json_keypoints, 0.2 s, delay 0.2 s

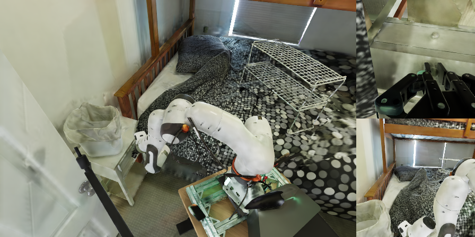R 511 446 -127, 51 30 -81, -71 68 -19, 19. Camera -297 464 970, 64 -27 -72, -39 -92 0
{"arm": {"points": [449.9, 409.8, -29.7, 524.6, 432.7, -122.9, 496.8, 459.4, -130.3]}}

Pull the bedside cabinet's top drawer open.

{"arm": {"points": [408.0, 364.8, -20.7, 466.7, 384.5, -124.0, 452.6, 398.2, -127.5]}}
